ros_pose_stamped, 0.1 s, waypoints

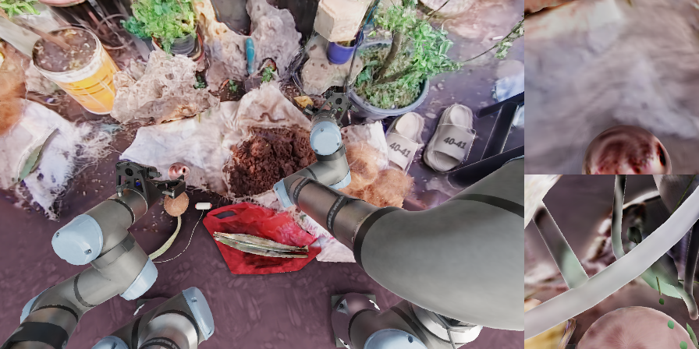R 692 -254 37, 66 -24 -71, -47 -87 -14, 69. L 441 264 111, 60 -13 -79, -21 -98 0, 84. Camera 273 -17 735, 25 -1 -97, -2 -100 0
right_pose: {position: {x: 0.6919, y: -0.2539, z: 0.0368}, orientation: {x: 0.889, y: -0.252, z: 0.382, w: 0.027}}
right_gripper: {position: 0.0688}
left_pose: {position: {x: 0.4412, y: 0.2637, z: 0.1108}, orientation: {x: 0.941, y: -0.098, z: 0.322, w: 0.033}}
left_gripper: {position: 0.0840}

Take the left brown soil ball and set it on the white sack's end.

right_pose: {position: {x: 0.6922, y: -0.2540, z: 0.0368}, orientation: {x: 0.888, y: -0.253, z: 0.382, w: 0.027}}
right_gripper: {position: 0.0283}
left_pose: {position: {x: 0.4395, y: 0.2637, z: 0.1111}, orientation: {x: 0.940, y: -0.102, z: 0.324, w: 0.036}}
left_gripper: {position: 0.0835}
